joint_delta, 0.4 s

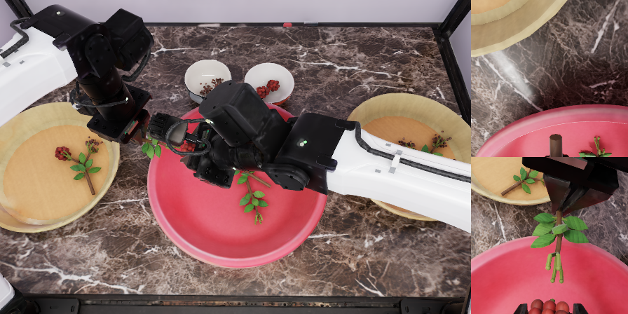R joints 64 112 95 -26 -2 -18, 257 85 187, 31 67 -67, 95 -25 19, 32. L joints -31 112 104 -81 6 -95, 309 194 142, -7 -10 -99, 90 -44 -2, 6. Camera -2 2 706, 44 1 -90, 1 -100 -1

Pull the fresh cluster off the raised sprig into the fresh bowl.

R351491509428413459499 L495499499503493499494
